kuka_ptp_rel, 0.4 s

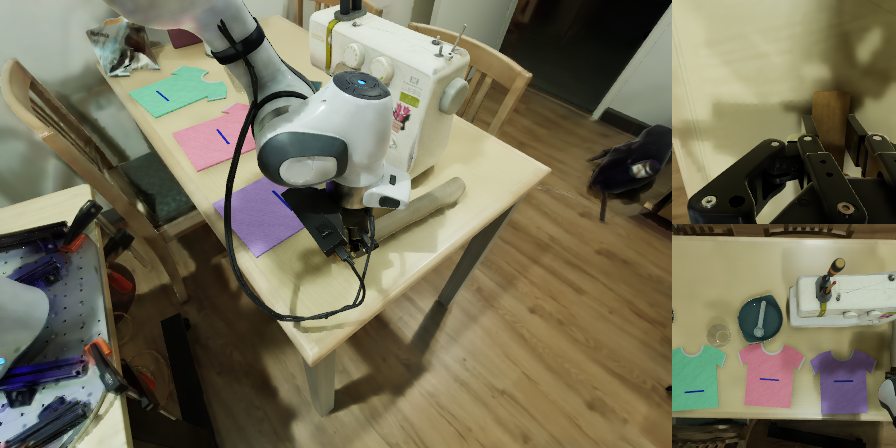R joints -7 36 -5 -119 7 154 -20, 562 -128 14, -1 0 -100, -6 100 0, 26. Camera 351 -428 552, 32 53 -78, 86 -50 1

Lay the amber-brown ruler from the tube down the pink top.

PTP_REL {A1 0.06, A2 -2.07, A3 -0.21, A4 -1.92, A5 -0.11, A6 -0.15, A7 -0.10}
GRIP(0.2)
